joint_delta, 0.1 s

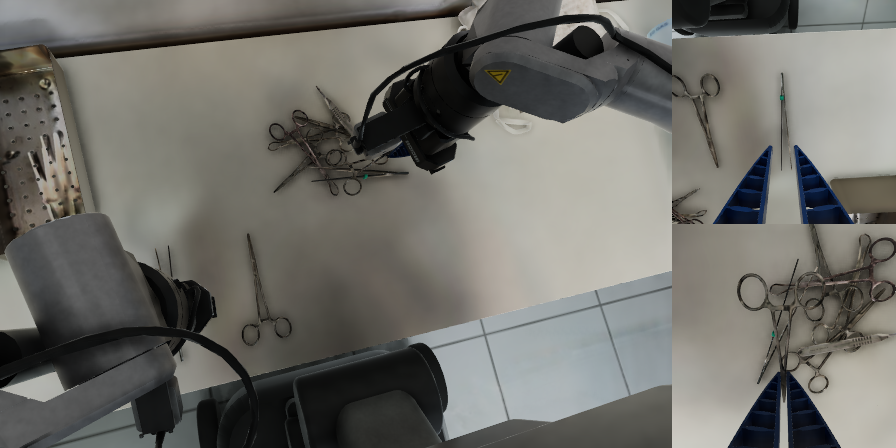R joints -61 -40 62 -85 110 -77 40, 376 -82 58, -4 15 -99, 96 27 0, 5. L joints -64 83 -93 -134 -120 -57 16, 222 260 78, 0 -2 -100, 3 100 -2, 21. Camera 191 172 703, 14 -22 -97, -23 -96 18

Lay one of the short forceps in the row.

R496497499495498497502495 L500500500500500500500501
